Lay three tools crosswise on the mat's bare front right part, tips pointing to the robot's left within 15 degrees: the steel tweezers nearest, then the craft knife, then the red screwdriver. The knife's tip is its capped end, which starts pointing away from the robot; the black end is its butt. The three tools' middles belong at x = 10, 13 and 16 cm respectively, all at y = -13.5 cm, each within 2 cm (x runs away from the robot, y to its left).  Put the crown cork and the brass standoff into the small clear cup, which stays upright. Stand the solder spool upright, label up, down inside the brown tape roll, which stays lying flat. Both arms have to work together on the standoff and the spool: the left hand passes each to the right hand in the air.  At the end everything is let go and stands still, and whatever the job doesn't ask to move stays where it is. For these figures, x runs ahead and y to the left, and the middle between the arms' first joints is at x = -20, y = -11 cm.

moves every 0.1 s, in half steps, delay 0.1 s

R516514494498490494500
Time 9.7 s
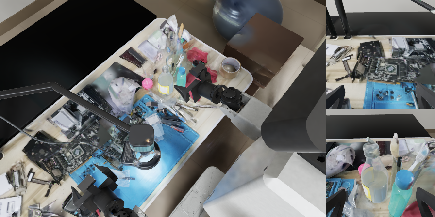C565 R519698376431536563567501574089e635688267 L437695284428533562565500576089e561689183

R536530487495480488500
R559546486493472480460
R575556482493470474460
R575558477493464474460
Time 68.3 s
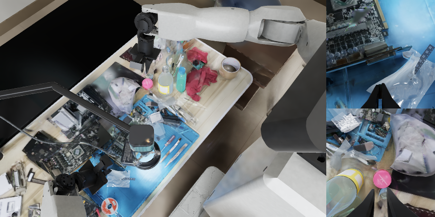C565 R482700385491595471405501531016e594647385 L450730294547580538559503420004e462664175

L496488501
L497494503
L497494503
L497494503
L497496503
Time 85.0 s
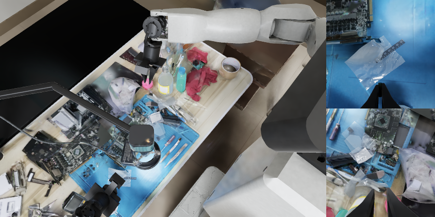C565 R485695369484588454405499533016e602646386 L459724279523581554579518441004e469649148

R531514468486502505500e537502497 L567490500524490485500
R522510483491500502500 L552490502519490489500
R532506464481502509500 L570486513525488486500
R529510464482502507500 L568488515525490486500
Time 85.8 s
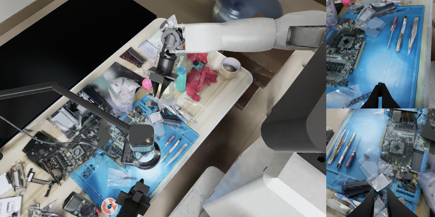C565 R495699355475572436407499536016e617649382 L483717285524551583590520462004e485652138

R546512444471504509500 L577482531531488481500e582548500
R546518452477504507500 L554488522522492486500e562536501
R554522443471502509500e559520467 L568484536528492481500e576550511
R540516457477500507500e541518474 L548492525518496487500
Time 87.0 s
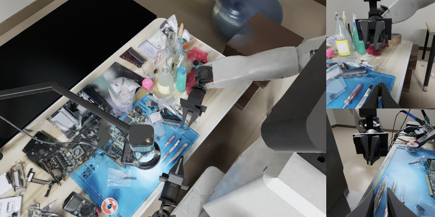C565 R520708326464517408407500537016e640658368 L518712306534499594594502466004e511676151

R507508459490498504500e503526473 L506494534510502494500
R497506466494500502500e499524477 L501498513
R495504473
R499506474
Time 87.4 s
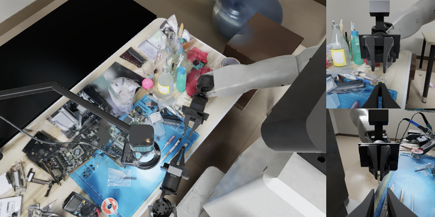C565 R521709321464509407407499536016e641662364 L519710312536492593593501464004e513681159

R497502484
R495502488
R498500491
R500500494
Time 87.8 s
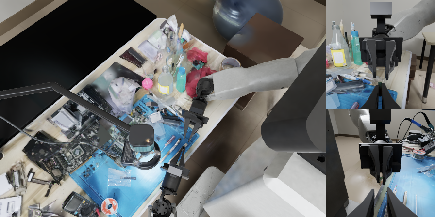C565 R521710317464509407407499536016e641663363 L519710312536492593593501464004e513681159

hold
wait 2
R496500490
R493498482
R492496478
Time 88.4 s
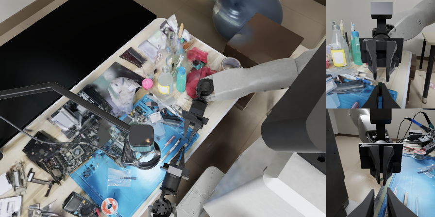C565 R521710316464509407407499536016e640663363 L518710312536492593593501464004e513681159

R490496477
R493500482
R494500487
R498500494
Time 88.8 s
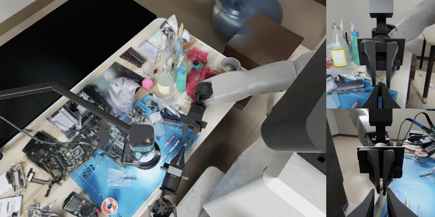C565 R519709313464509407407499536016e640664362 L518710312536492593593501464004e513681159

hold
hold
hold
R497498500
R496498501
R497498500
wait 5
R498498501500500500495
R498498501500500500495
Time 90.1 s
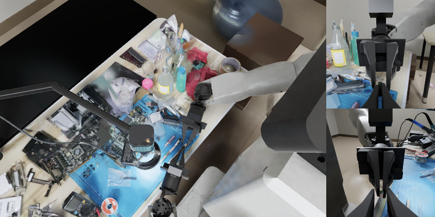C565 R519709312464509407407500536016e639665362 L518710312536492593593501464004e513681159

R498498501500500500495
R500500500500500500495
R500500500500500500495
hold
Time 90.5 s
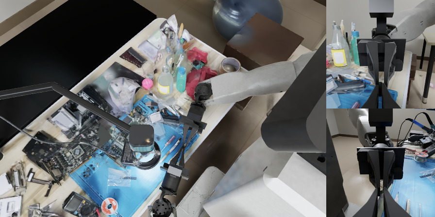C565 R519709312464509407407500536007e639665362 L518710312535492593594500465004e513681159

hold
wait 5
R500500500500500500507
R500500500500500500507
R500500500500500500506
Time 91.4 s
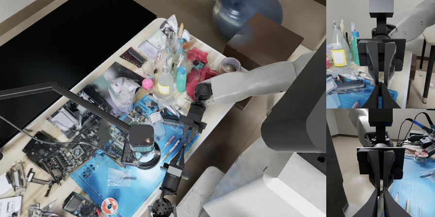C565 R519709312464509407407500536008e639665362 L518710312535492593593500465004e513681159

hold
hold
hold
R501500502
R500500503
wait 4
R498500504
R497500505
R498500504
hold
hold
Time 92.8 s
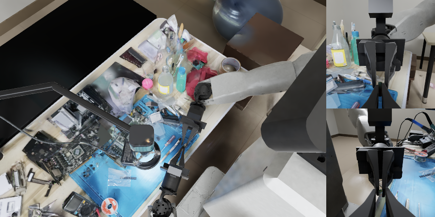C565 R519709312464509407407500536012e639665362 L518710312535492593593500464004e513681159

hold
R498498501
R497498500
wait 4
R500500500500500500495
R500500500500500500495
R500500500500500500495
hold
hold
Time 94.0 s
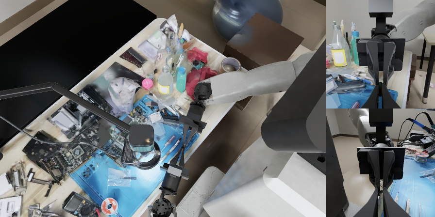C565 R519709312465509407406500535006e639665362 L518710312535492593594500465004e513681159

hold
R498500501501500502507
R500500500501500502507
hold
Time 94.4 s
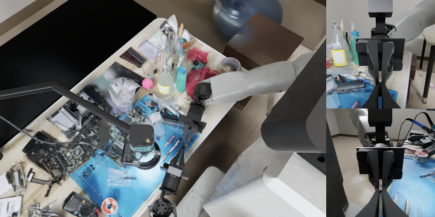C565 R519709312465509407406500535004e639665362 L518710312535492593593500464004e513681159

hold
L500500500500500500514
L500500500500500500512
L500500500500500500508
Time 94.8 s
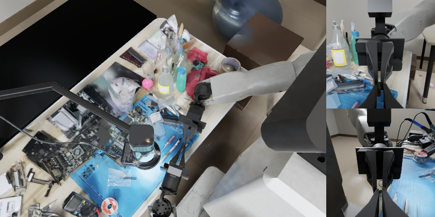C565 R518709312464509407407500536004e639665362 L518710312535492593593500464012e513681159

hold
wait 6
R497496524506500498500 L489502475
R494492551513500494500 L478506450500496500500
R465482578529504488500 L463512434492478497500
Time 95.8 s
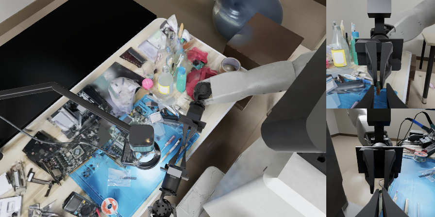C565 R518709313465511407406500535004e638664363 L518710310535491593593500464015e513680157

R445474598544506483500 L455516436488462495500
R454474566529506491500 L480510456490472495500
R452470563527504492500 L486512459489472494540
R475492532518502490500 L486506475493478495540
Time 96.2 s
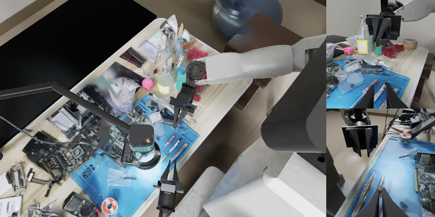C565 R510705329464535414408499539004e634659370 L509712300515497599599497485022e517673146

R465488549528502486500 L466504464490464495540
R445474577538502486500 L455512452485452492522
R431466597548502485500e432486535 L447510440482438489510
R444466570532502494500e450492522 L481510460489464491500e569482479
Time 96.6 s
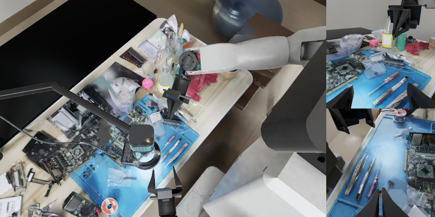C565 R504705340469557424408502539004e628656375 L498713292486504599599494515068e526669141

R449474555526500493500 L481512463491464492500
R477496528516498491500 L480506477493476495500
R464492550525498489500 L459506462492460494500
R466482543519500494500 L482508476493476495500
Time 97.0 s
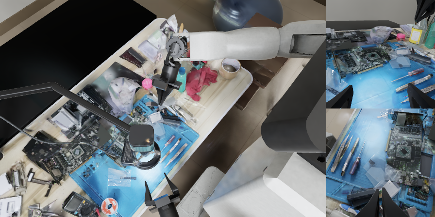C565 R497702350473571435408501539004e620654378 L493714286464510593592492537068e537666138

R453476562527498492500 L468514467491464492500e537496503
R467482542519498494500 L483510480493478495500e508498501
R459484560526496490500 L462510469490466495500
R453484580533494490500 L449518460488456495500
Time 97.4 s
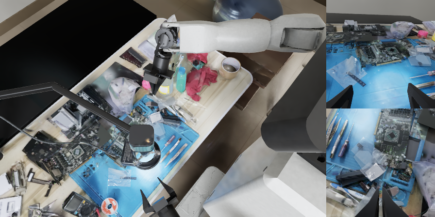C565 R492700360479582446407500538004e611651382 L488716281447517583583491555068e543666139

R446490600541494486500 L439524452488446492500
R449490600533496490500 L448528458489450491500e554524541
R464502595529496491500 L443532456486450491500e545528548
R487530591523496490500 L443532459488454492500
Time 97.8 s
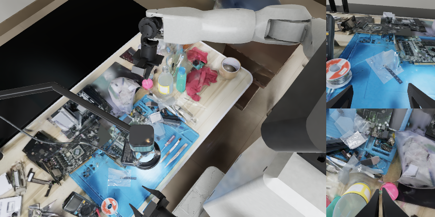C565 R483699379489594468406500533004e597646386 L476721271422527556557495582068e555669145

R504550584516498488500 L440524465490458495500
R512554577511500491500 L456520480493468495500
R512552572509502492500 L463518485495476497500e544524560
R506542553507502496500 L468512491497486497500e541518550
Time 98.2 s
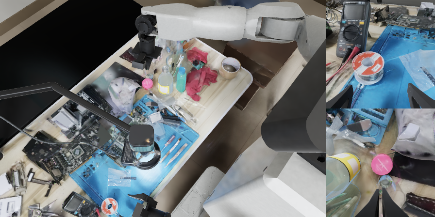C565 R485708396496598479405504532004e592645387 L465726264411533532534500594068e561674154

R498534534506500498500e486494502 L472508492499490498500
R496530514e487494501 L479504500
R494526508 L477504501
R491518502 L483502502e513508521
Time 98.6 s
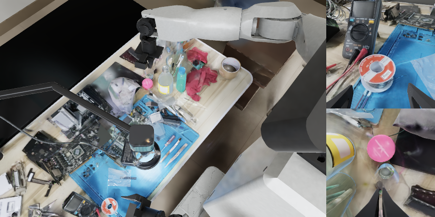C565 R486716402500599483405505532004e590644386 L460728262410534527528500596068e565677160

R493518498 L484502500e518506521
R496516495 L496502498
R498514494 L504504505
R499510496
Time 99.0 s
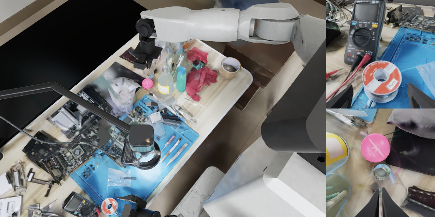C565 R485718403498598483405504532004e589645386 L457728262410534526528500596068e566678163

R500508497
R499506496
R500506494
R500504494
R500504497
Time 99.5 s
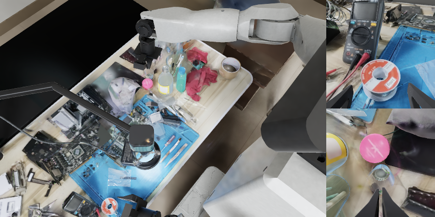C565 R484718403498598483405504532004e589645386 L457728262410534526528500596068e566678163

hold
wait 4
R500504500 L494500502
R500508497 L487502503
R502516496 L481504506
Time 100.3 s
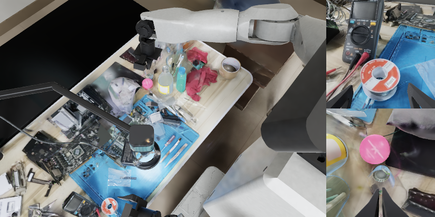C565 R484719403498598483406504533004e589645386 L457728262410534527529501596068e566678163

R500520494 L480504507e499510520
R500522494 L477504504e500510518
R500522497 L481506503
R500520497 L487504506502498499500
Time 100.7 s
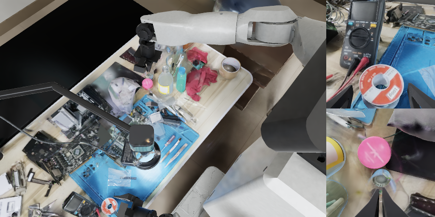C565 R484723402498598482406504533004e588647385 L453729263410534527529501596068e566679166

R502520499 L488500505
R502520499 L493500504
R502520499
R502516499
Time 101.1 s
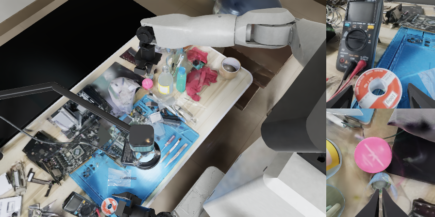C565 R484726402498598482406504533004e587648384 L452730264410534527528501596068e565681167

R500514500
R500506500501500502514 L499498498500500500460
R500502500501500502506 L499498498500500500460
L499500498500500500460
